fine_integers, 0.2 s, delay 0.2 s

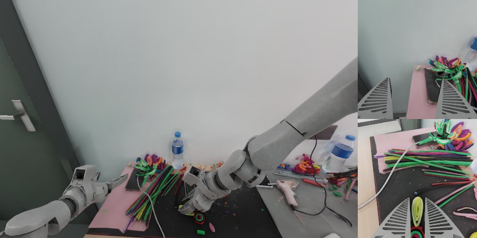R 404 5 32, 21 47 -86, 92 -40 1, 33. L 499 320 97, 88 -8 -47, -9 -100 0, 118. Base. Camera 41 27 615, 89 0 -46, 0 -100 0
40378,527,3177,-23243,-15221,-6474,3287,49919,31975,9667,26539,-1213,15931,11848,0,0,0

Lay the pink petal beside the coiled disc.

40403,478,5423,-23182,-15272,-6566,2723,49915,31975,9688,26547,-1212,15917,11850,-1,1,6
